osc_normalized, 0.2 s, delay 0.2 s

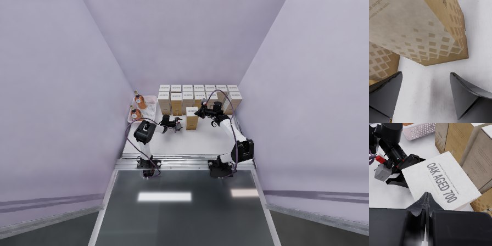R 356 -91 268, 41 88 -25, 91 -42 -2, 0. L 378 27 68, 24 -93 -26, -83 -6 -55, 75. Camera -165 11 956, 53 -1 -85, 0 -100 1

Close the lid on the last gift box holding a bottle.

[-0.003, -0.002, 0.001, 0.000, 0.000, 0.000, 1.00, -0.002, 0.001, 0.000, -0.007, 0.003, -0.004, -0.65]
